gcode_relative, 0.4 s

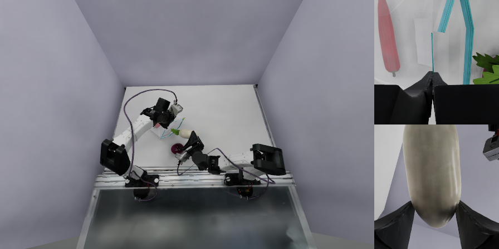R 216 -17 187, 91 38 -17, 1 39 92, 52. L 316 144 149, 41 -28 -87, -71 -70 -11, 1. Camera -152 13 951, 50 1 -87, -1 -100 -2

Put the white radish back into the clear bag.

T1 G91 G1 X13.6 Y13.5 Z-14.0 A0.9 B-1.7 C0.7 S37.6
T2 G91 G1 X-1.1 Y-0.9 Z-0.3 A-0.1 B0.2 C0.1 S0.0
